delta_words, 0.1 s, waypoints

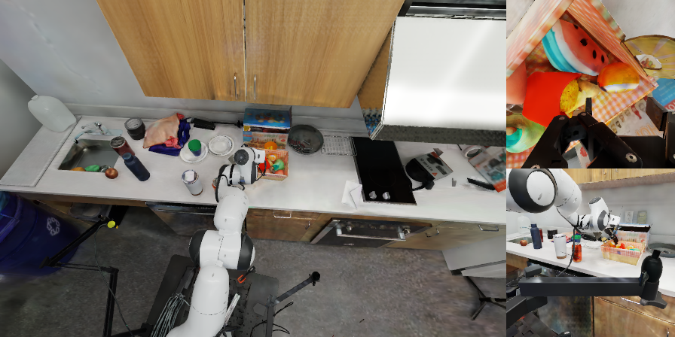R 11 1037 746, 16 78 61, -64 -38 66, 68. Camera 1340, 1 85 53, 100 -1 0

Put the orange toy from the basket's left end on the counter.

R right 1 up 1 near 2 tipaway 0 close 1
